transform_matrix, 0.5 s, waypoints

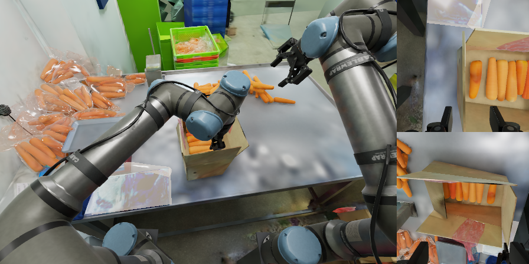R 465 -230 560, 17 46 -87, -96 -14 -26, 88. L 321 -8 358, 14 17 -97, 96 22 18, 45. Camera -112 24 935, 64 3 -77, 3 -100 -1
right matrix: 0.242 -0.956 0.167 0.465 -0.877 -0.142 0.458 -0.230 -0.414 -0.258 -0.873 0.560; gripper: 0.088
left matrix: -0.250 0.958 0.140 0.321 0.959 0.225 0.174 -0.008 0.136 0.178 -0.975 0.358; gripper: 0.045

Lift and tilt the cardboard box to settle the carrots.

right matrix: 0.242 -0.957 0.158 0.465 -0.880 -0.148 0.452 -0.230 -0.409 -0.249 -0.878 0.560; gripper: 0.087
left matrix: -0.250 0.958 0.143 0.323 0.959 0.225 0.173 -0.009 0.133 0.181 -0.974 0.336
